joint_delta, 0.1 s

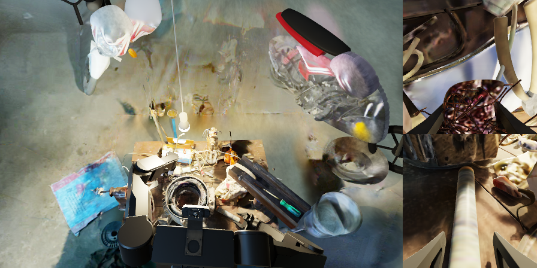R joints -2 52 60 -79 -19 16 -31, 235 -221 24, 42 82 -38, 90 -44 4, 49. L joints 64 -15 -115 46 -86 -36 57, 520 246 42, -1 36 -93, 10 93 36, 45. Camera -107 -27 1446, 54 3 -84, 7 -100 1

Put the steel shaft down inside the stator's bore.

R500500500500500500500501 L500500503503501497497495
